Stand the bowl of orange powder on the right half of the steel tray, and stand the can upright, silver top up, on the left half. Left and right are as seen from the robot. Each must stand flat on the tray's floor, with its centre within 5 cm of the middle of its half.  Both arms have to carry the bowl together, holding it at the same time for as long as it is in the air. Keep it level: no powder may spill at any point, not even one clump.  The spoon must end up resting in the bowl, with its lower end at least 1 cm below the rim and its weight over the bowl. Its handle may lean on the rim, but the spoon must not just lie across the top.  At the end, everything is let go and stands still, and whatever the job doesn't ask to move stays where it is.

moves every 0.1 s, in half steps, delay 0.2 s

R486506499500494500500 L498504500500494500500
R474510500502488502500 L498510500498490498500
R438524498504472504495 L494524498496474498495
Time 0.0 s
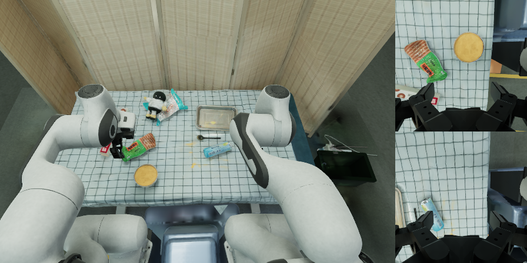C557 R558705360500600499496499400085e556618242 L427703358501600500505500400085e431619240

R406538497506458504495 L492538495496462496495
R368556495507442509490 L488556495492446493491
R344568491507430509494 L486570493493434491494
R332576490507424511491 L486580493491426491490
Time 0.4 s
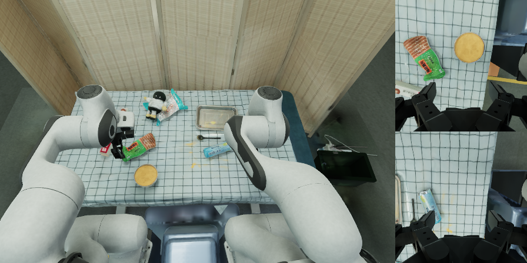C557 R549707360499600500510500400079e558618242 L426705358502600499517499401079e432619240

R330578490507422511495 L486582493491422491494
R332578492507422511491 L486582493489422491491
R334578492507422511494 L486580493489422491494
R334580494505422510491 L486580493491422491490
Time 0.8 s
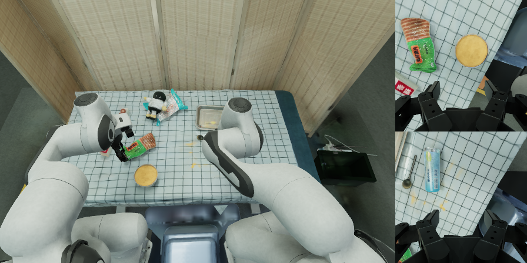C557 R525716359494600504546506411068e563617247 L424715356508600497550494414067e435617244

R332580494505422510494 L486580495491422491494
R332580496505422508490 L486580493491420491491
R328578500505422508494 L486580493489420491495
R325578503505422508491 L487580491489420491491
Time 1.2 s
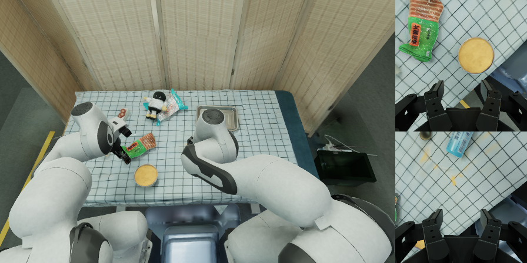C557 R503724357488599506573512433057e563613259 L422724356513599497576488436056e436615250

R323580505503420508495 L486582493489422491494
R331584508503426508492 L488582493491428491492
R339588508503430508495 L490584493490436493500
R367588508502446506495 L496578494490450495500
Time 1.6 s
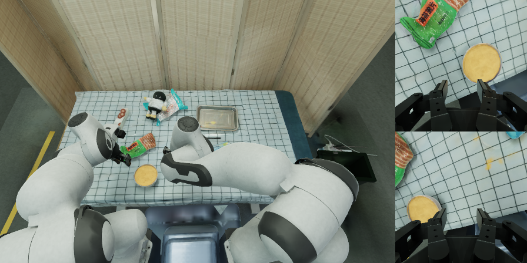C557 R479733355483598504593518468046e554610276 L420734355519598499594482471046e437613256

R393584508502458504500 L500574494492462495500
R429570509500474504500 L504558496494476498500
R455554509500486504500 L506546498496486500500
R473534508500494504500 L506530498496492500500
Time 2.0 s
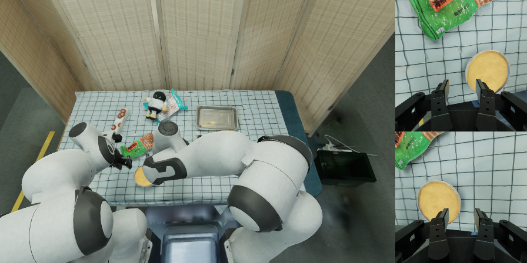C557 R458745355479598500598521500040e539614292 L419745354523597502597477500042e435611266

R483518507 L506520500
R488510503 L506514500
R488506501 L506510500
R490508499 L506508500
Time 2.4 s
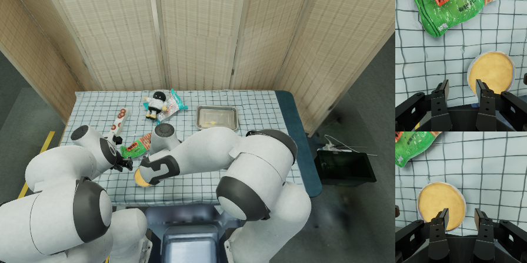C557 R454750356479598500598521503040e534616297 L419749354523597501597477503042e434611270

R490508499 L506508500
R492508499 L506508500
R494508500 L504508500
R496506500 L502506500
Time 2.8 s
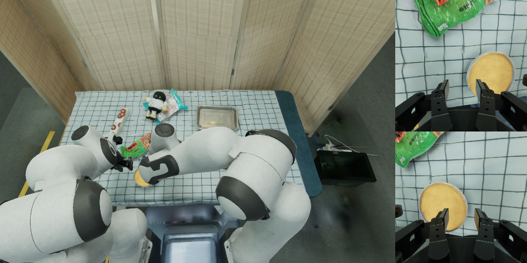C557 R454750356478598500597522503040e534616297 L419749354523597501597477504042e434611271

hold
hold
hold
hold
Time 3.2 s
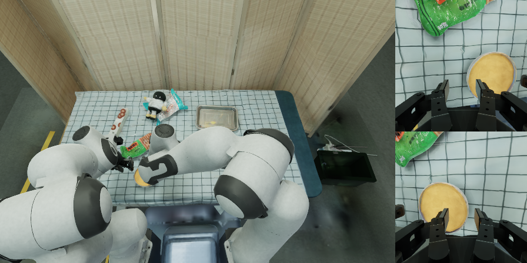C557 R453751356478597499597522504040e533616298 L419750354523597501597477505042e433611272

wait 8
R507506492 L508506495
R513516487 L519514489
R513536481 L527536484
R514556479 L534556478
R507570482 L530570480
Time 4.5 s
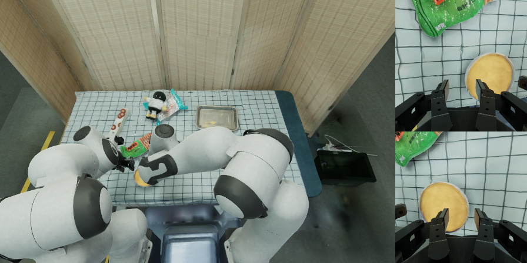C557 R453752355477597499597523503040e532617298 L421751354523597502597477505042e433611273

R499576488 L521578483
R494564496 L511566489
R492548499 L505552492498506502500
R492528501 L500534496498506502500
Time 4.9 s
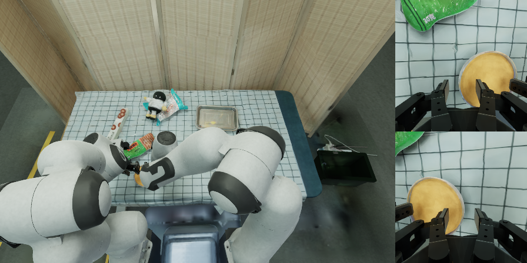C557 R454760353477597500597523503040e529618301 L426758352523597503597477507042e432610278

R492512503 L498520500
R492504503 L498510504
R494502504 L498506504
R494502504 L498506504
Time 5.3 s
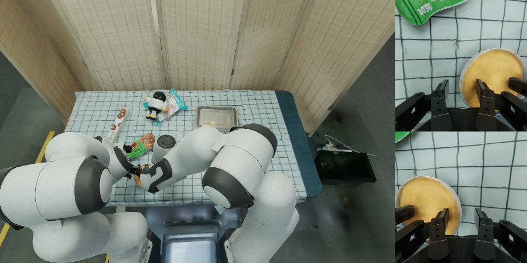C557 R454764352478598499597522503040e527621304 L426763351522598501597478506042e431611285

R494504502 L498506502
R496504502 L498506502
R498504502 L498504500
R500504502
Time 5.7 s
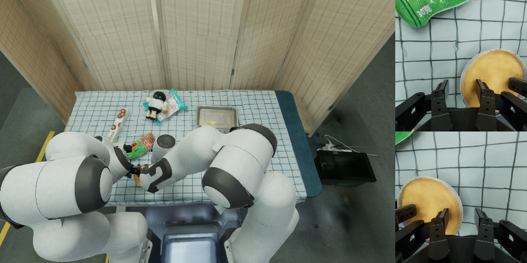C557 R453764352478597500597522504040e526621304 L426763351522597501597478505042e431611286

hold
hold
hold
hold
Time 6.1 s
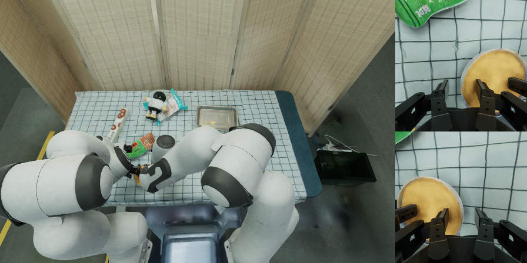C557 R453765352478597499597522504040e526621304 L426764352522597501597478504042e430611287

hold
hold
hold
hold
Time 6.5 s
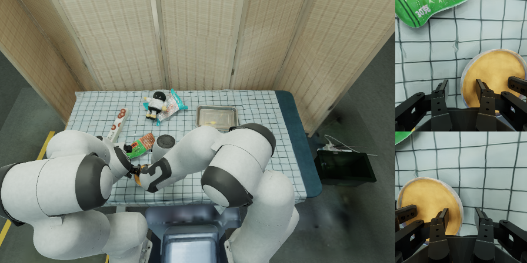C557 R453765353478597499597522504040e526621305 L426764352522597501597478504042e430611287

R500498500500498500460 L498500500500500500460
R500498500500500500460 L500500500500500500460
R500498500500500500463 L500500500500500500461
R500500500500500498473 L500500500500500500470
R500500500500500498482 L500500500500500500479
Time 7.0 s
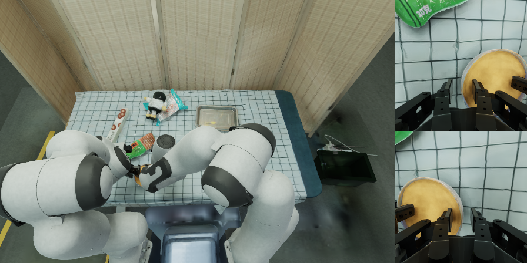C557 R453765353477597499597523504023e526621305 L426764352522597501597478504025e430611287

R500500500500500498491 L500500500500500500488
R502500498500500498494 L500500500500500500493
R502500498500500498494 L500500500500498500493
R502500498500500498494 L500500500500498500493
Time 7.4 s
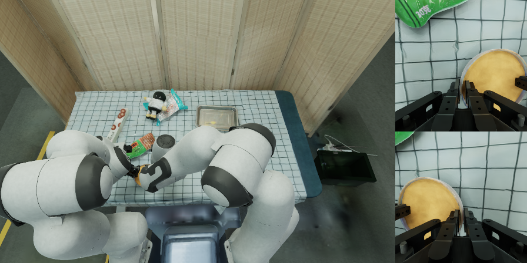C557 R453764353477597500597523504006e526621305 L426764352522597501597478504007e430611287

hold
hold
hold
hold
R502494498 L500492500
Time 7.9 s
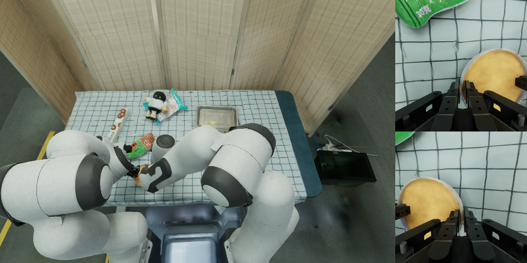C557 R453764353478597500597522505006e526621304 L426764352522597501597478504007e430611287

R502486498 L500484500
R502466498 L500464500
R502446498 L500444500
R504422498 L502420500
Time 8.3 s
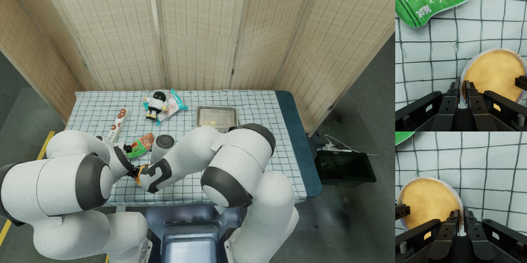C557 R453764353478598500597522505006e526621304 L426764352522597501597478504007e431611286

R508406499 L504404500
R520406507 L515404509
R529412514 L527410516
R552432532 L550430536
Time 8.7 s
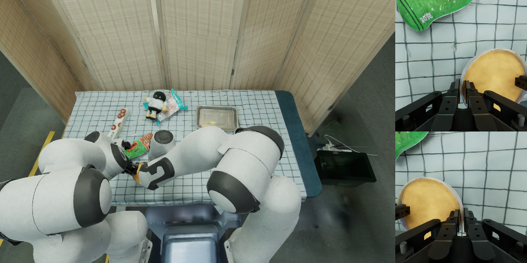C557 R453756354479598500598521505006e530618300 L426756352523597500597477504007e432611277

R571452547 L569448551
R592470563 L587468566
R605484574 L603482578
R615492580 L610492586
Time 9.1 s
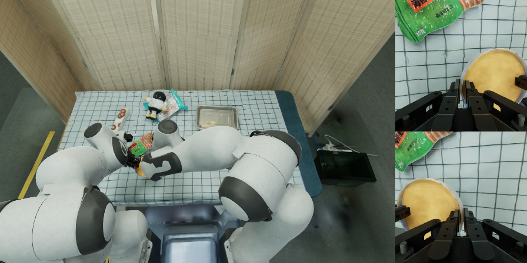C557 R457748358478598500598522503007e536615296 L430747357522597503597478504007e435611268

R616496585 L612500592
R614498586 L610502594
R612498588 L608504594
R608498590 L603504596
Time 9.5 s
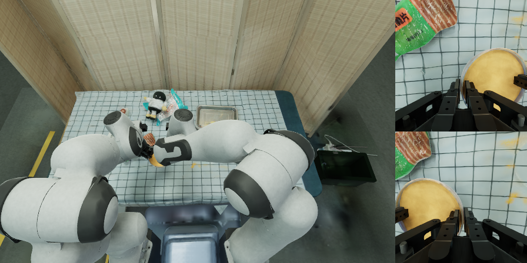C557 R473746372480598500598520503007e540614297 L447745370521598503598478504007e436611277

R604498592498498506493 L601502598
R599500595498496506493 L597504599
R597500597498496506493 L595506601
R597502597498496506493 L595506603
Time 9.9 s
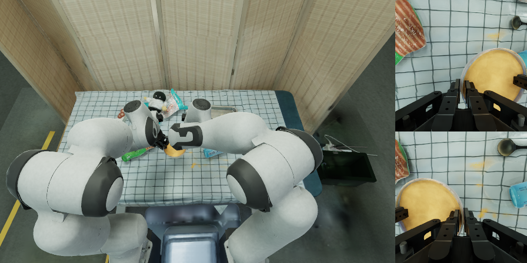C557 R488746382480598500598520503007e543614299 L461744381523597502597477504007e436612289

R597502599500496506493 L595506603
R597502599500496506493 L595506603
R597502599500496506493 L595506603
R597502599498496506493 L595506603
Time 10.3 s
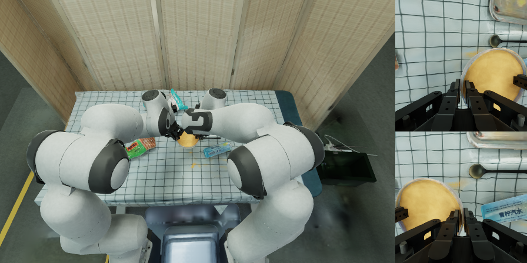C557 R503745396480598500598520503007e545616305 L477744394523597502597477504007e437615302

R597502599498496506493 L595506603
R597502599498496506493 L593506603
R595502601500496506493 L593504605
R595502603500496506493 L593504607
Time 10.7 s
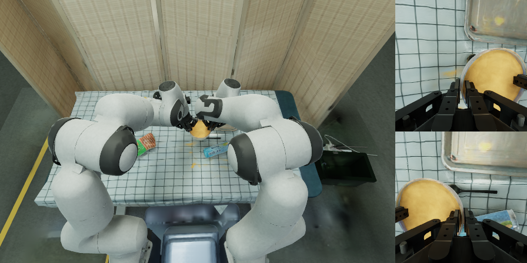C557 R521745410480598500598520503007e547619313 L494745409524597502597476504007e439622317

R595502603500496506493 L593504607
R595504605500496506493 L592504609
R597504607500496506493 L594504609
R595506605502496506493 L592506609
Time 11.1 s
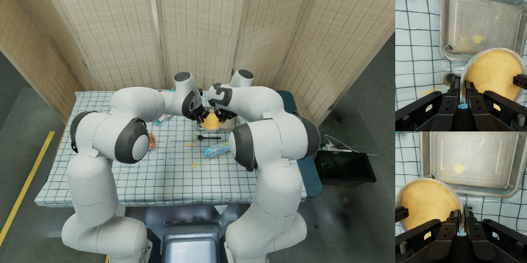C557 R536745423480598499598520502007e549624321 L509745422525597502597475504007e444631328

R595508605502496506493 L593508607500498506493
R581518594502496506493 L579518596500498506493
R570528585502494506493 L568528587500498506493
R547544566502494506493 L545544567499498508493
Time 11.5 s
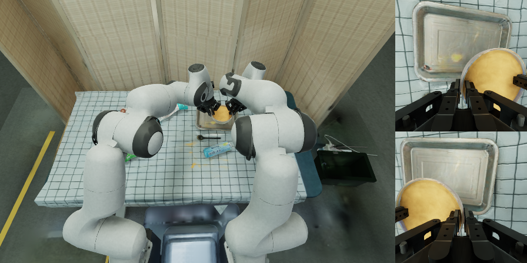C557 R549746434481598499598519502007e552629329 L522745433525597501597475504007e451641337

R530554550502494506493 L528554552499498508493
R514562535501494508493 L511560537501498508493
R502562526503496508493 L500560526501498508493
R496556522505496508493 L494552522503498510493
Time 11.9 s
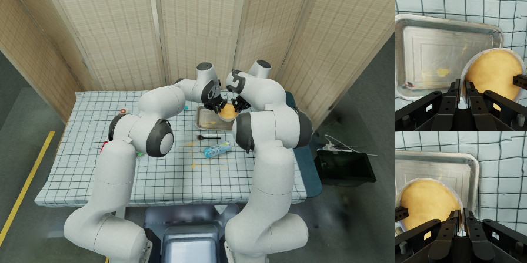C557 R559753443482598498598518502007e555638338 L532752442526596500596474504007e457655344

R497548520507496509493 L494546522505498508493
R499536520507496509493 L496534522507500509493
R501526520507496509493 L498526522507500509493
R501516520507498511493 L498514522507500509493
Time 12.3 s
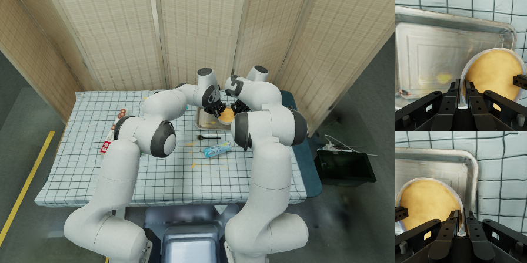C557 R559762443482598496598518502007e555643342 L532762442526597498597474505007e458661347

R499510520507498511493 L496508522507500509493
R499510518507498511493 L497508520507500509493
R497510516507496509493 L495508518506500506493
R497510516507496509493 L495508518506500506493
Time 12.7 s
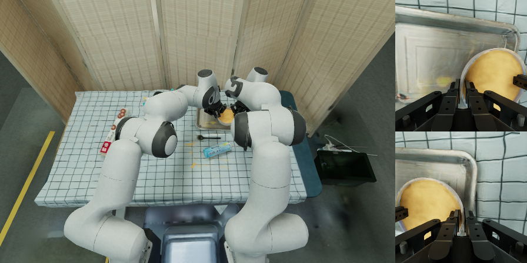C557 R559764444482598496598518502007e555644343 L532763443526597499597474505007e459663347

R497510514507496509493 L495508518506500506493
R497510514507496509493 L495508518506500506493
R497510512505498508494 L497510514506500506493
R497510510504498506494 L497510512504500506493
R498510506 L497510508504498506493
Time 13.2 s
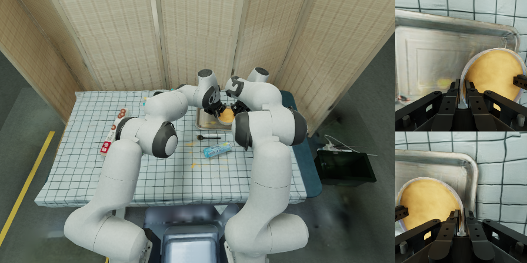C557 R559764445480598498598520503007e556644343 L532763444525597500597475504007e459663347

R498508504 L498510504
R498508500 L496510502
R498508500 L496510500
R498508500 L496510500
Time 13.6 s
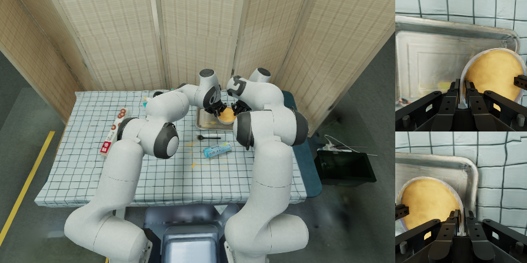C557 R559764446477597499597523504006e557645344 L532763445523597501597477504007e460664347

R498508498 L496510500
R498508498498500498524 L496510500498500500523
R498508498498500498524 L496510500498500500523
R498508498498500498523 L496510500498500500522
R498500500500500498514 L502502496498500500514
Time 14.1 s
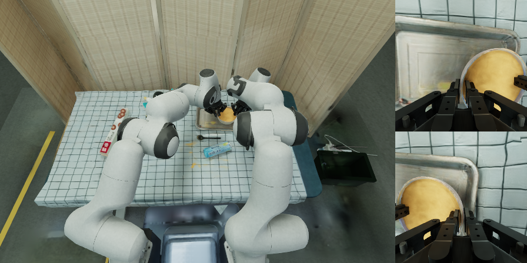C557 R559765446477597499597523504012e557645344 L531764445523597502597477504012e460664347

R498490504500500500505 L506492494500500500505
R496484504 L508486495
R498484502 L508486495
R496488496 L505490492
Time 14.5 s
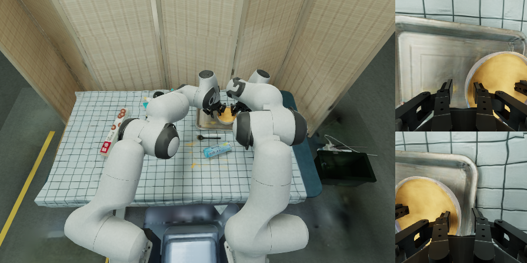C557 R559767446478597499597522504030e557646345 L530766446522598501597478505030e460666348

R499492492 L501492492
R499494490 L499494492
R499494490 L496496494
R499494490 L497498492
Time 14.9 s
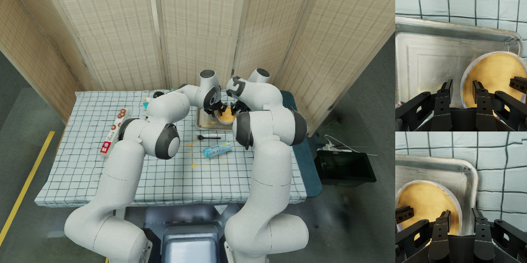C557 R559766447478597500597522505030e557646345 L532765446522597502597478505030e461666348

R503486492 L493488491
R505478492 L491480491
R517456493 L485456491498504500500
R527436492500502498500 L479436490498506500500
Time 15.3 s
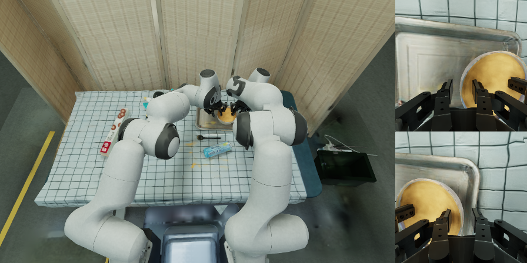C557 R558765447477597499597523505030e557645344 L532764446522597502597478505030e461665347

R553416484500502494500 L477430480502520500500
R576404475501502492500 L476432472504534500500
R607406460499502488500 L481456457508554503500
R628412447499502486500 L486480447510568505500
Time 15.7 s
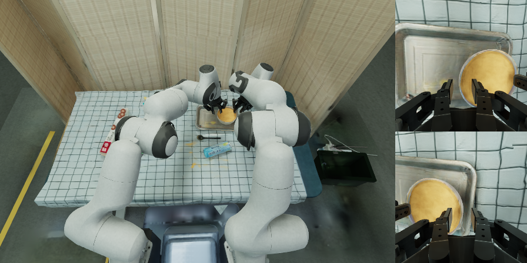C557 R562756447477597500597523505030e558642341 L531756445522597503597478500030e459660346

R641420436499502484500 L490500441512578505500
R645426432499500484500 L494508439512584505500
R645428430499498484500 L494510443514584503505
R643430432499496484500 L494508447516584501505
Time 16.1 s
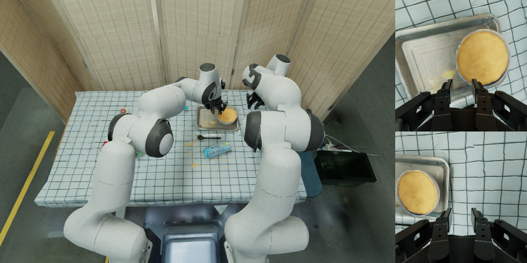C557 R580741442484599500599516503030e561634335 L530751439520598501593481468030e456653343

R643430434499496484500 L494506449516584501500
R641430436499494484500 L494504449516586501500
R629436441499494484500 L494504449518586501500
R616442448499494486500 L493504451518586501500
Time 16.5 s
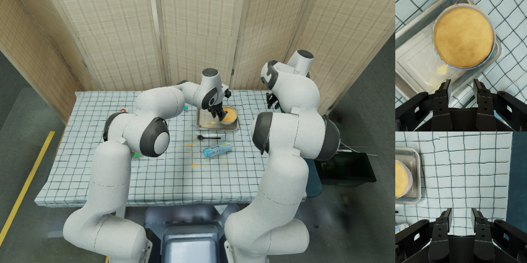C557 R603729433492600500600508502030e566629328 L530753431518598499572486432034e454649341

R585458460499496488500 L494508449516582501500
R560472472499496492500 L494510449516580501500
R531488484498494494500 L493528451514566501500
R517498493498494496500 L493544451512554499500
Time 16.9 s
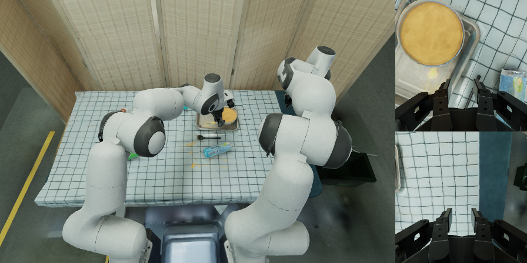C557 R620720426498600501600502502030e569626323 L530754424516599500537494407034e452645340

R508504497498494496500 L493562453508536499500
R508504497498494496500 L493572457504522498500
R506504496498496496500 L494562470502512498500
R506504496 L495550484502506496500
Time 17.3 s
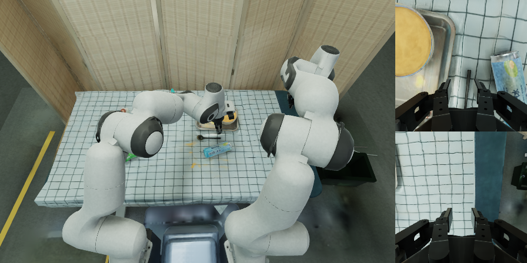C557 R622719425499600501600501502030e569625322 L531760416515599501513499401034e451643338

R504504498 L498532500
R502504498 L497520510
R502504500 L497514514
L499512516
